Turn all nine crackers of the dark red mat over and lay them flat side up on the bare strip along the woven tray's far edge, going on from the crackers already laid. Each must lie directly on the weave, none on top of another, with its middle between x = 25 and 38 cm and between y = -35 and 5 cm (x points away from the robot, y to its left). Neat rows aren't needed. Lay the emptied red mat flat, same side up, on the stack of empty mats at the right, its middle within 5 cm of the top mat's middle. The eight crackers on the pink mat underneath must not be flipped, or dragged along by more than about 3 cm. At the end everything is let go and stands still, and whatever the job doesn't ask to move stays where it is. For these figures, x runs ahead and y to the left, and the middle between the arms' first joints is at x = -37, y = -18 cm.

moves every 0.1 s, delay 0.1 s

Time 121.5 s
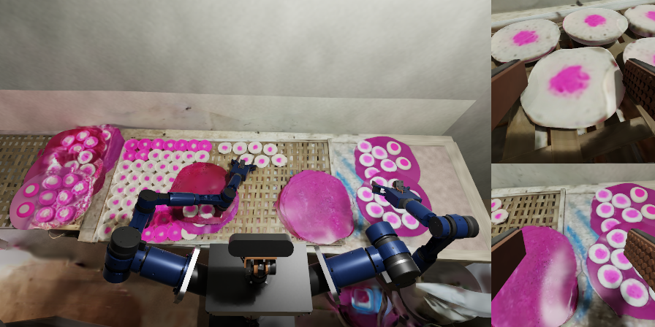C559 R635754385497565576600507498075 L500836464524546586596500473075

L496492485
L495487483
L489481477502507510500
L484478473504513521500
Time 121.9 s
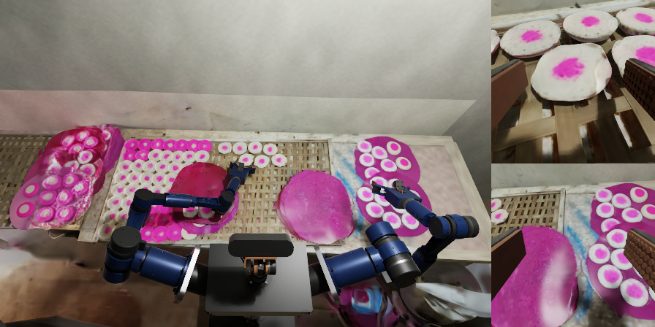C559 R635754385497565576600507498075 L498832456524546586596504471075

L477481468506518530500
L475486464507523537500
L472489463508525539500
L473491463508525538500
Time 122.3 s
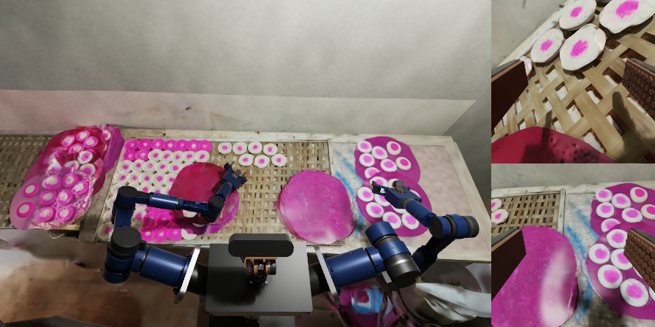C559 R635754385497565576600507498075 L489824442527550582568551447075

L471494463509526538500
L473495463509527537500
L472497464509527537500
L473497464509528537500
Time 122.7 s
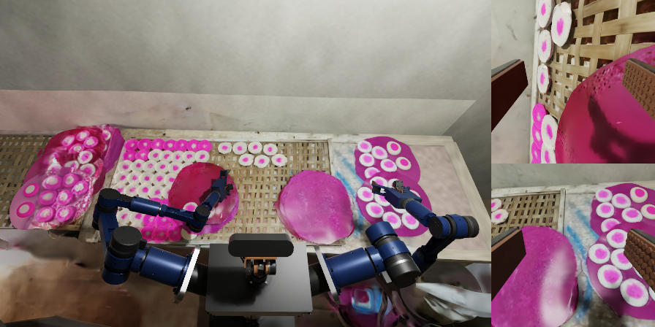C559 R635754385497565576600507498075 L478821425529556578502581442075

L473498464510528536500
L473499464510528535500
L472500464510529535500
L472500464510530535500
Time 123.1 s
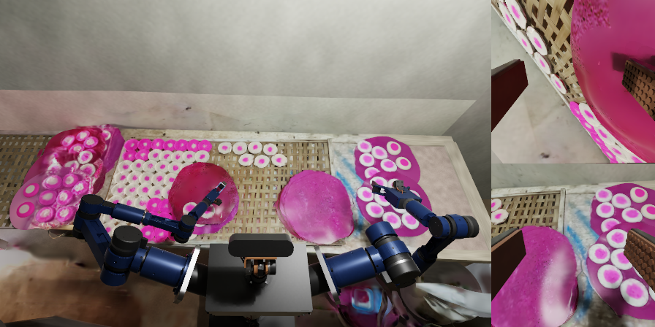C559 R635754385497565576600507498075 L467820410531560573435570470075

L472501464510530535500
L473502464510530533500
L474505467510530531500
L474507468509529530500
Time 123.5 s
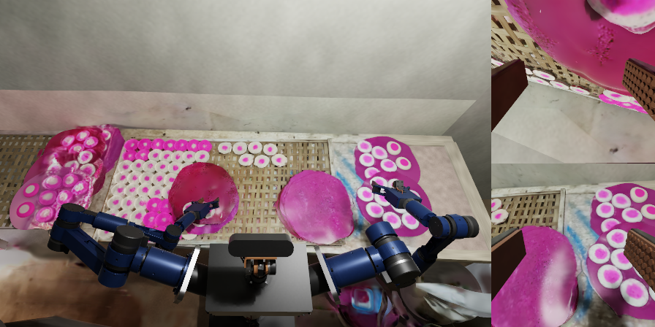C559 R635754385497565576600507498075 L456820394532565569406527519075

L479510474507523524500
L483513479506518518500
L491508489503509509500
L496503497
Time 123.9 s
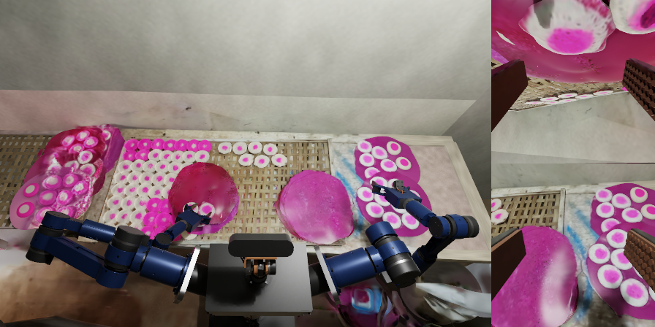C559 R635754385497565576600507498075 L448824384532569565414493550075

hold
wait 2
L504509505
L508518510
L508519510
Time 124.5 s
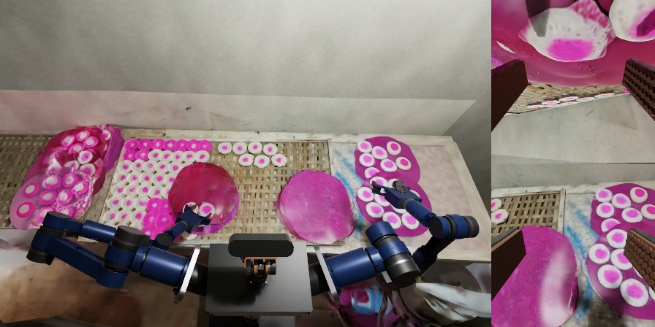C559 R635754385497565576600507498075 L449827385532569565414493551075

L507517509
L504513507
L503510504
L501504501500499500471
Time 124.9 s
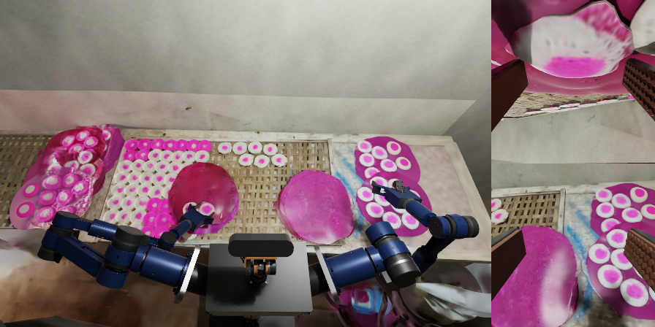C559 R635754385497565576600507498075 L451834388532569565414492551075

L500500499500499500471
L500500499500500500478
L500500499500500500481
L499500500500500500481
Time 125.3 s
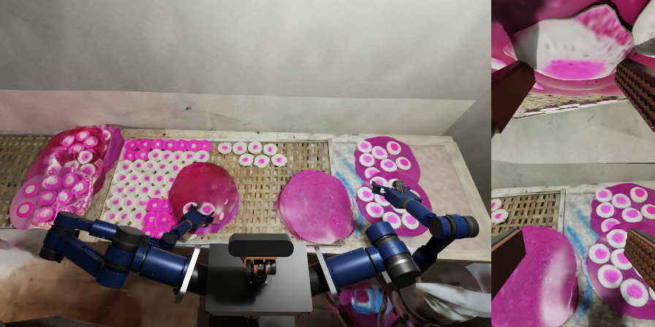C559 R635754385497565576600507498075 L451834388532569565414492550065

L500500500500500500481
L500495500
L500489500
L500488500496492492490
L500489501493483484490
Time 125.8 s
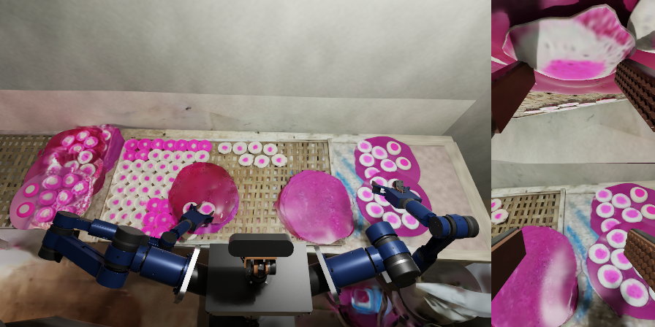C559 R635754385497565576600507498075 L451832388532569565412495548066

L500488502490477478490
L501486501488473472490
L500484503488470469490
L500484505487468468490
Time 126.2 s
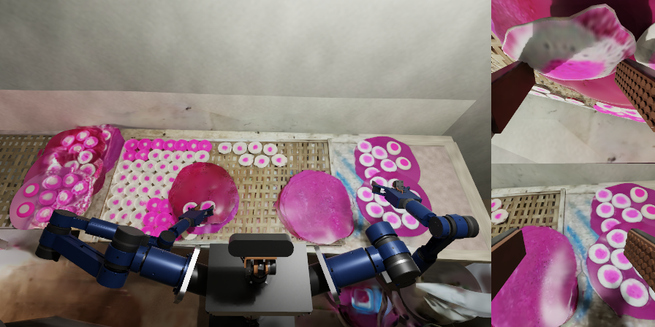C559 R635754385497565576600507498075 L451826389532568566407536509065

L502485507488468467490
L504486508489469467490
L504488510489470466490
L505488513490470465490
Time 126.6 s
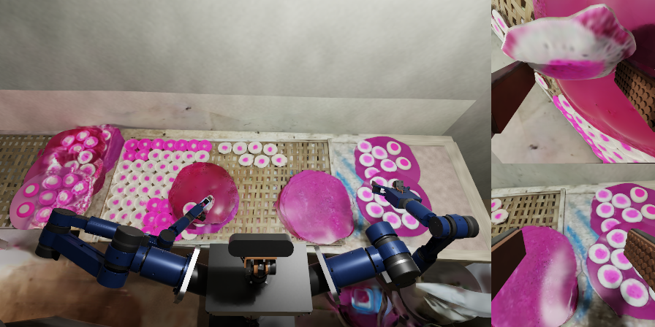C559 R635754385497565576600507498075 L452820392532564570446573459065

L506489517490471464490
L508490520491471463490
L509491526492472463490
L513493531493472462490
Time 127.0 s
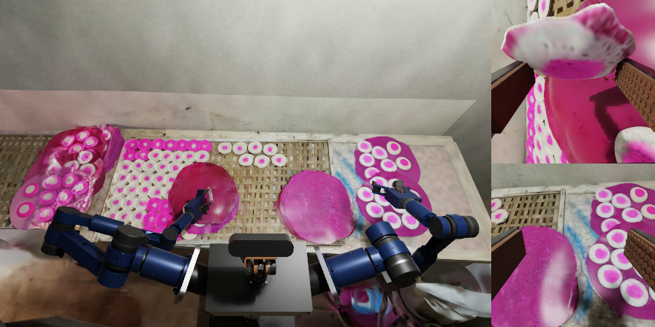C559 R635754385497565576600507498075 L455816400532556576516576437066

L516495541495473462490
L520497547496474461490
L520500554497476466490
L524502557499480470490
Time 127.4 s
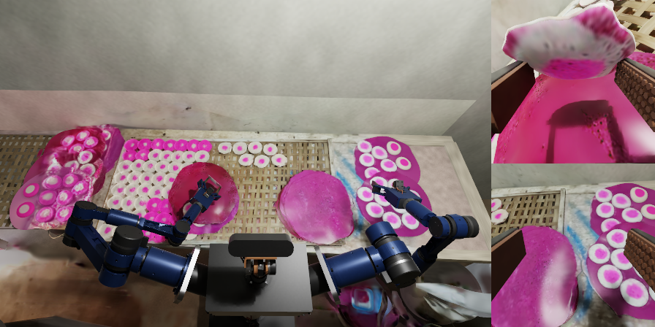C559 R635754385497565576600507498075 L461814419527545585578542453066

L523503558501483476490
L523507558501485481490
L524509558501488485490
L524511558502489489490
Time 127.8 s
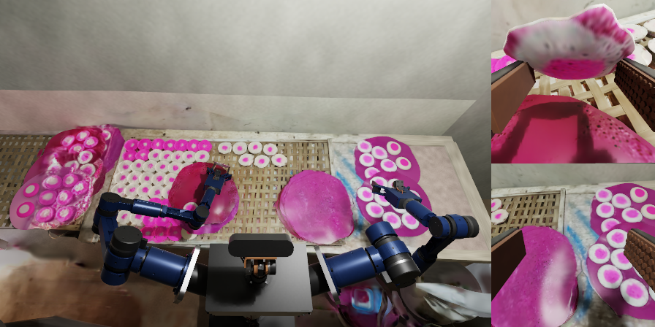C559 R635754385497565576600507498075 L470817444518537591597511477065

L521513552502491492490
L518515544501494495490
L512518533501496498490
L509519522501497499490
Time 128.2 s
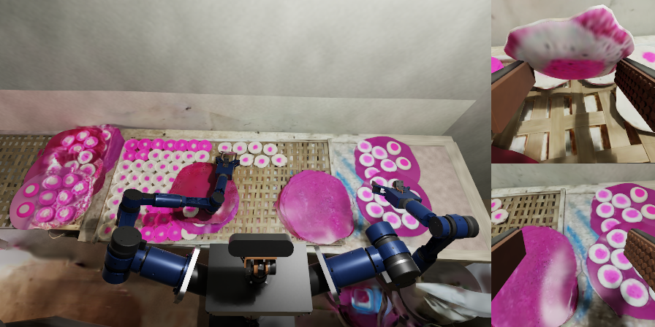C559 R635754385497565576600507498075 L477824466510533594599501489065

L505519510499499500490
L502517502498500500490
L499513495496500500490
L499510488494500501490
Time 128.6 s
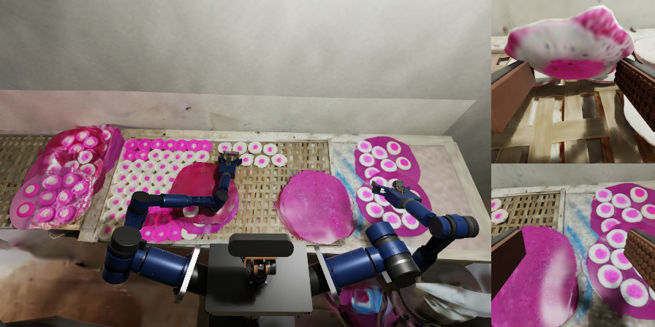C559 R635754385497565576600507498075 L479831469509535593600500491065

L499509487493500501490
L499509488493500500490
L498508491495500500514
L499506494497500501511
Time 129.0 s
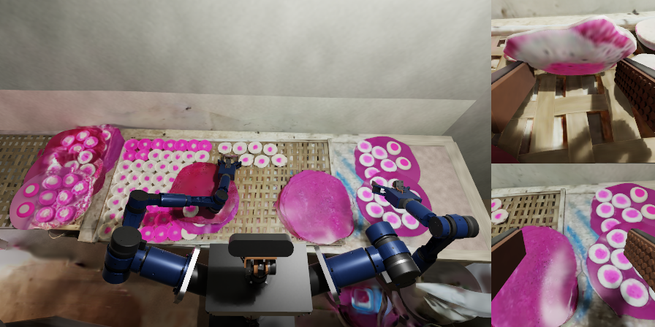C559 R635754385497565576600507498075 L478834465508543590600500491066

L499504497498500501509
hold
hold
hold
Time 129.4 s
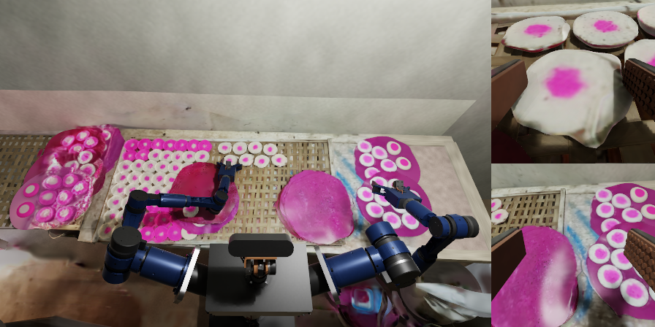C559 R635754385497565576600507498075 L478836463508546589600500491075

hold
L500498494
L499497488
L498492485
L497487483
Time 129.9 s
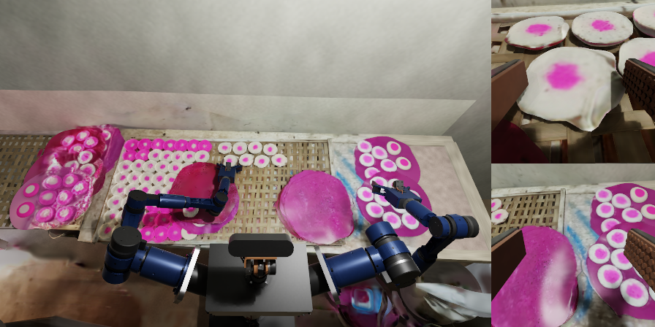C559 R635754385497565576600507498075 L478835460508546589600500491075

L492481476500507512500
L485476469500513524500
L477479464500519533500
L473485460501524540500
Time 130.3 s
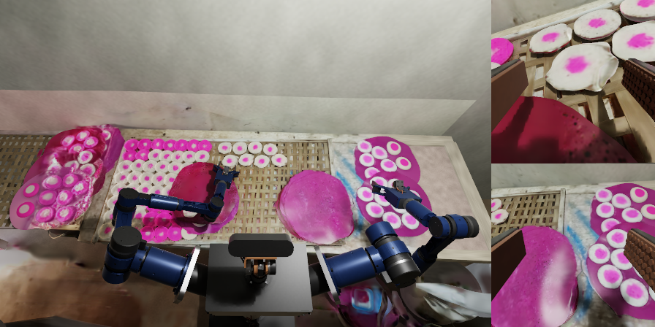C559 R635754385497565576600507498075 L474826448509548587593526476075

L470489458501525542500
L473492458500526542500
L471493459501527542500
L470494459501527541500
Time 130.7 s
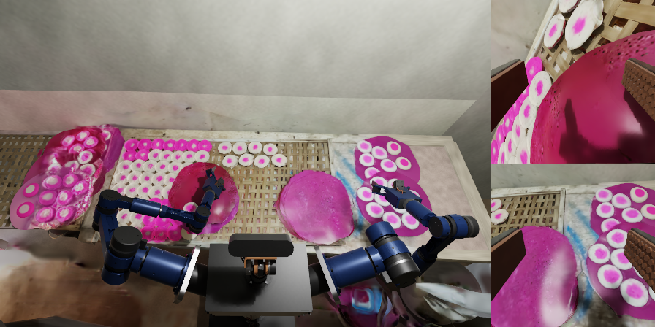C559 R635754385497565576600507498075 L462822430511553584542574448075

L470496460501528541500
L470497460502529541500
L470499460502529540500
L471500460501529539500
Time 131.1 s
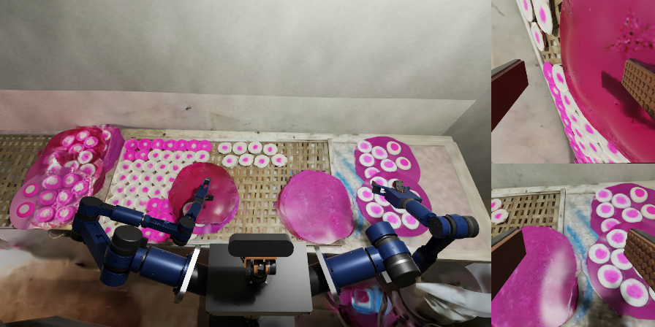C559 R635754385497565576600507498075 L450819413512558580465578449075

L470501461502530539500
L471502461502531539500
L470504461502530537500
L472505464502529534500
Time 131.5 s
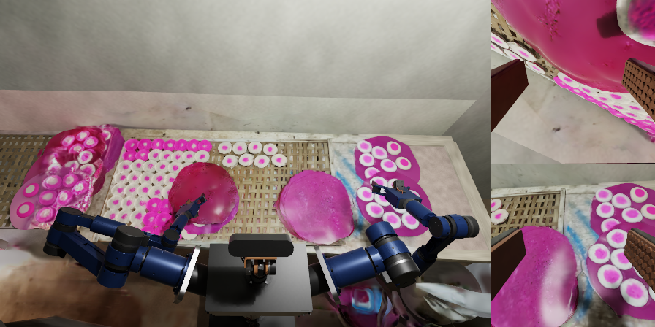C559 R635754385497565576600507498075 L438819396514563576409539484075

L476510470501524528500
L480515475500518522500
L490508488501509511500
L497503496
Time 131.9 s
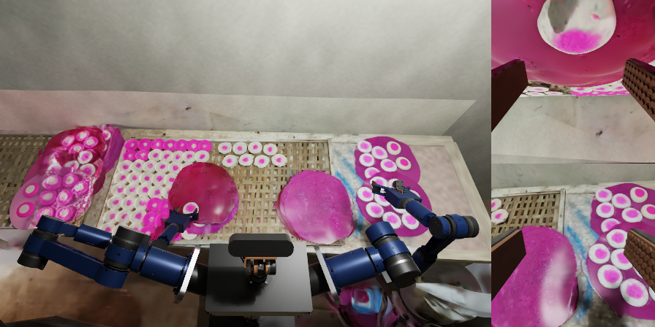C559 R635754385497565576600507498075 L430823384514567573401502517075

hold
hold
hold
L501510506
L503519512499501500500
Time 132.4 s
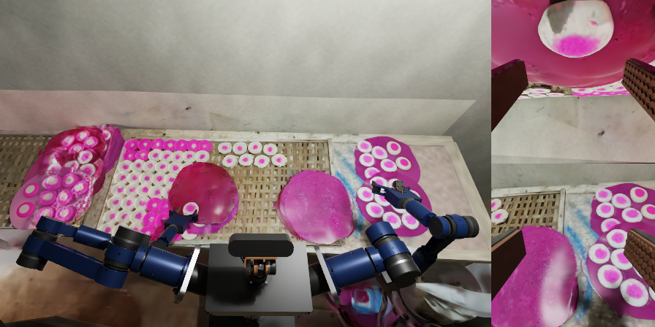C559 R635754385497565576600507498075 L430824384514567573402501517075

L504520512
L502517511
L502513507
L501510505
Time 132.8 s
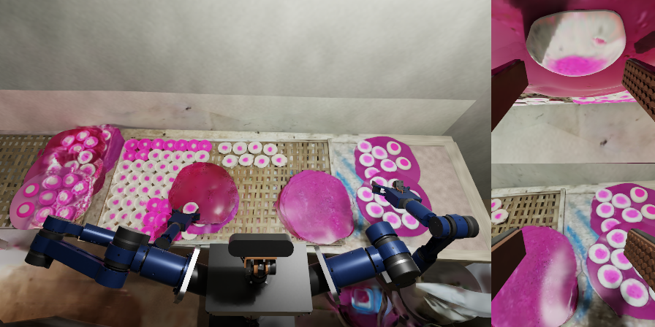C559 R635754385497565576600507498075 L431832388514568572402501518075

L501504501500500500471
L500500499500500500471
L500499499500500500479
L500500499500500500482
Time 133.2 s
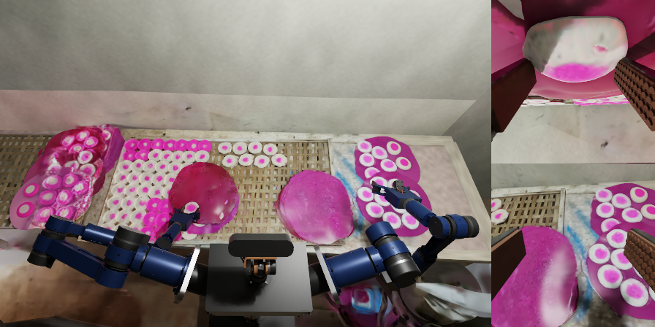C559 R635754385497565576600507498075 L431833389515567572402502518064

L500500499500500500482
L500500500500500500482
hold
L500495500
L500489500
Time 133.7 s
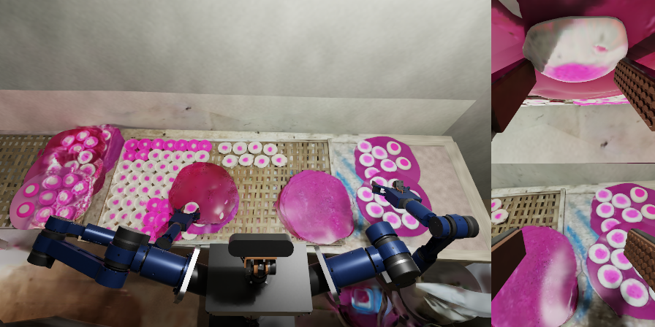C559 R635754385497565576600507498075 L431833389515568572402502518064

L500489500498491491490
L500491501496482481490
L501490502496476473490
L500488503496471468490
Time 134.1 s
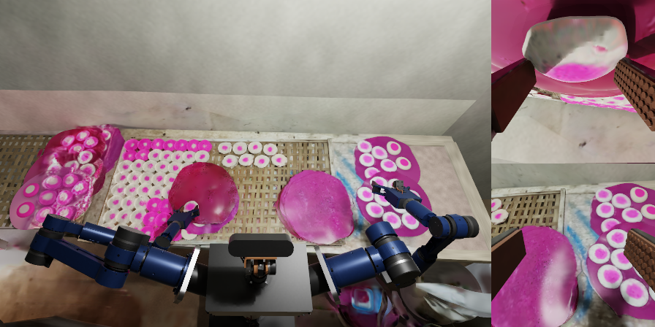C559 R635754385497565576600507498075 L431829389514568572403522498064

L501488504495468465490
L502488505496467463490
L503488508497468462490
L504489510498468462490
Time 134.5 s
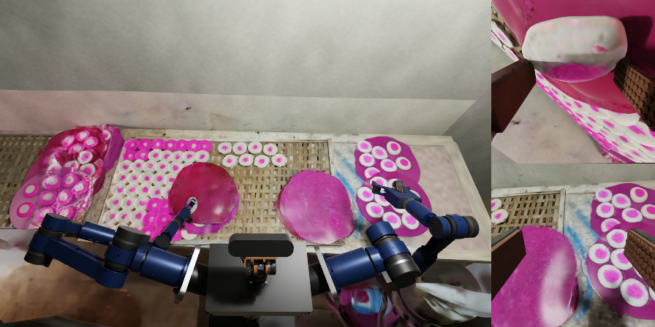C559 R635754385497565576600507498075 L431824391514565575442567454064

L505490515499468461490
L508492518499470460490
L509492523500471460490
L510492528502471460490
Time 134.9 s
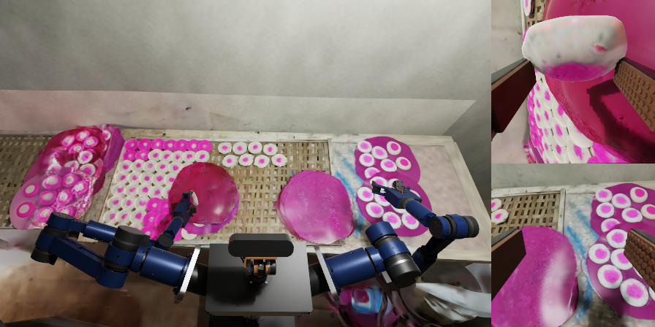C559 R635754385497565576600507498075 L434820398513558581517579441064

L514494537503472460490
L517495545504472459490
L521497554505474462490
L524498561507477465490
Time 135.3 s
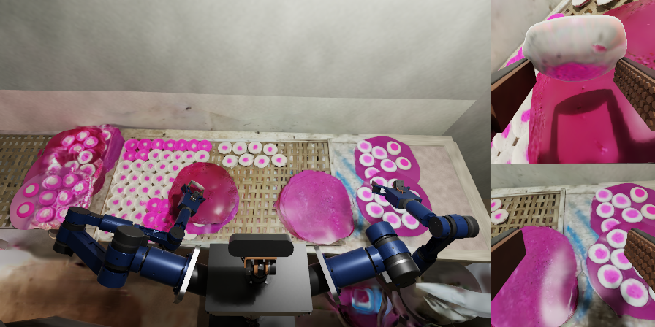C559 R635754385497565576600507498075 L439818416507547588581549467064

L524500562507481472490
L524503562506484478490
L525505563505487483490
L524507563505489487490
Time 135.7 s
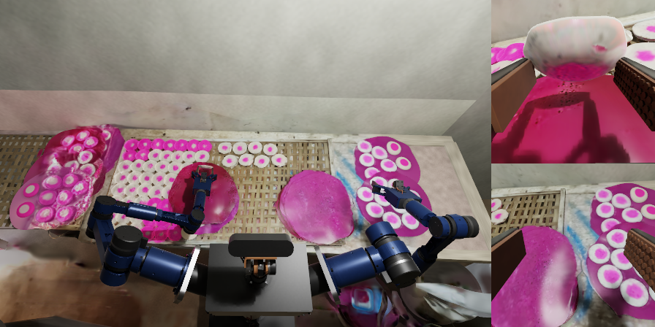C559 R635754385497565576600507498075 L447820443497537593599513498064

L520510557504491491490
L517512551503493495490
L513517537501495497490
L509519525
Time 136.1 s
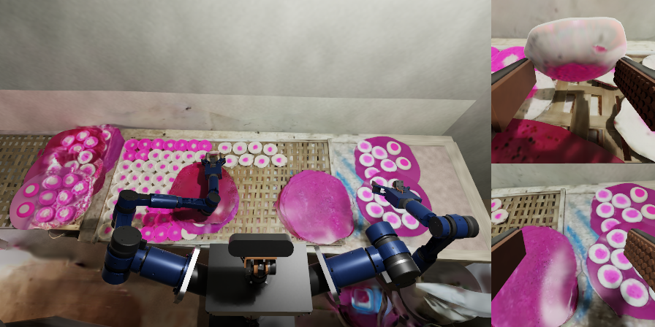C559 R635754385497565576600507498075 L455825466490534594599501511064

L504518512
L502516503499499500490
L501513494496499499490
L502510488493500499490
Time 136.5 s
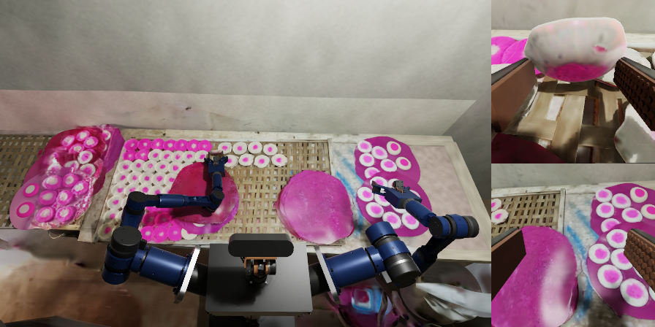C559 R635754385497565576600507498075 L457832471488535593599500512064

L502508487493500499490
L501509488493500499490
L501508492495500500490
L500505496498500500490
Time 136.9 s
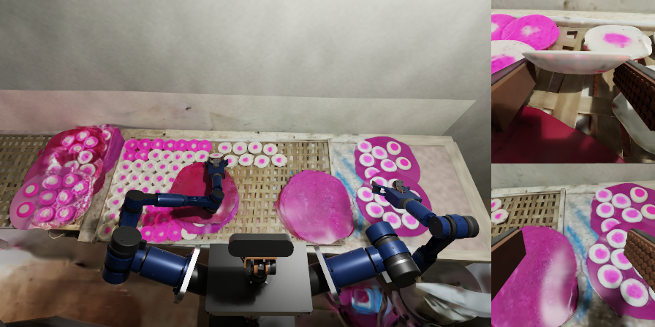C559 R635754385497565576600507498075 L457835466488544589599500513063

L500500497
L500495498
L499497507
L499499515
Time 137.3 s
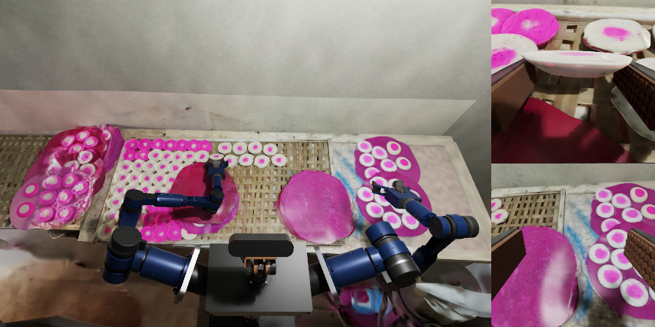C559 R635754385497565576600507498075 L457836465489546588599500512063

L498500510500500500514
L499502502500500500514
L500502500500500500511
hold
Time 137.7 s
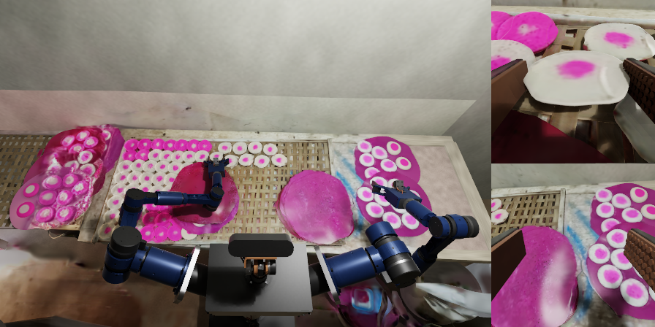C559 R635754385497565576600507498075 L457836468489546588599500512074

hold
hold
hold
L501498494
L501497488
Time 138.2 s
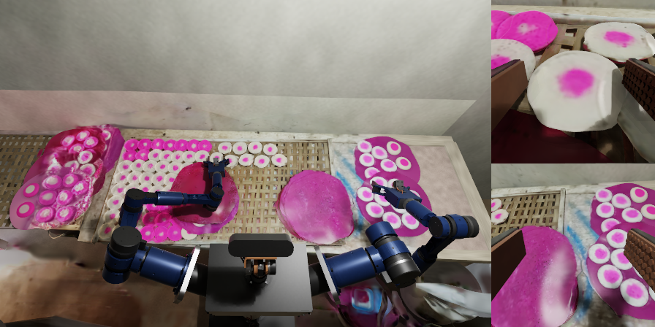C559 R635754385497565576600507498075 L457836468489546588599500512075

L501492484
L501487482
L501481473499505506500
L501477464499509512500
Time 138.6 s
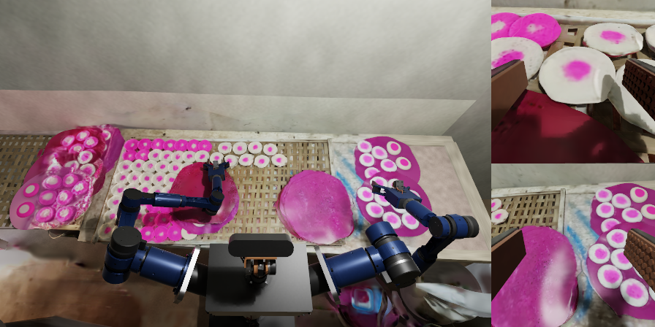C559 R635754385497565576600507498075 L458832460489546588599502511075

L500481449499514518460
L499487440498518523460
L498492435498519525468
L498495433499520526488
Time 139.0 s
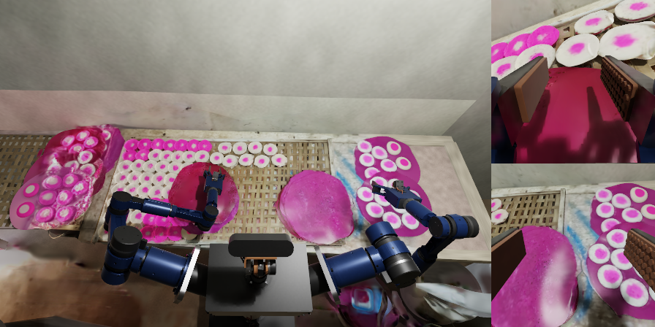C559 R635754385497565576600507498075 L458824438496545589594533488038

L497498432499520527500
L497500433500519527500
L497503433501518526500
L497503432501518527500
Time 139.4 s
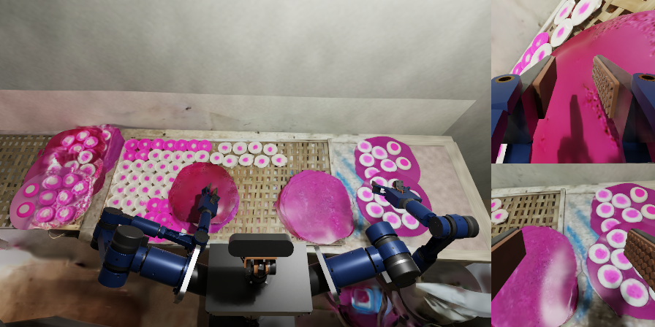C559 R635754385497565576600507498075 L457821409505544590563568463031

L496506431501518527500
L496507431502518527500
L495510436502515526500
L496512437502513525500
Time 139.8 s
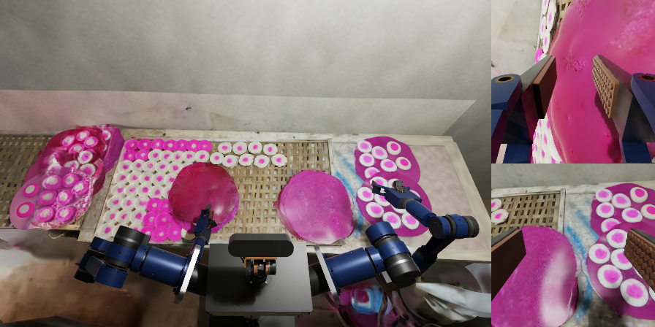C559 R635754385497565576600507498075 L456822381511544589517588455031

L497516450501507520500
L497520462500501514500
L500512481500500507500
L500504495
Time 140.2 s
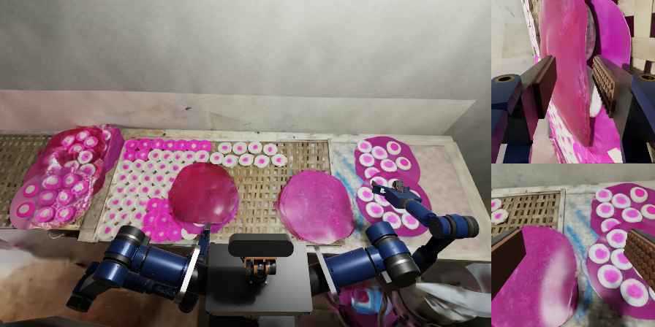C559 R635754385497565576600507498075 L455829362508545589490589456031

hold
hold
L500503508
L500507516501500499500
L500507519
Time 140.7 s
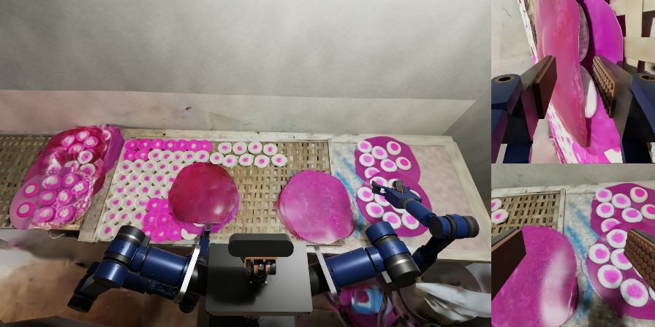C559 R635754385497565576600507498075 L455830364508545589489589456031

L500506517
L501503515
L501501514
L501500509
